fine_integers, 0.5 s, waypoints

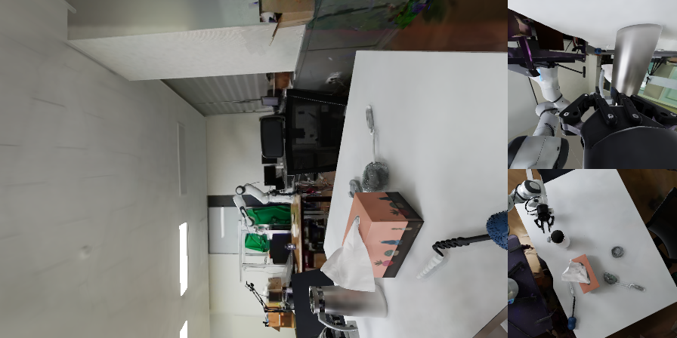R 365 259 135, -16 -98 6, 99 -16 -1, 30. Camera 97 -619 368, 82 57 7, 5 6 -100
36502,25892,13536,12792,10941,-13651,2991

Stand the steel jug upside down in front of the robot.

35161,18327,14012,12783,10958,-13635,2962
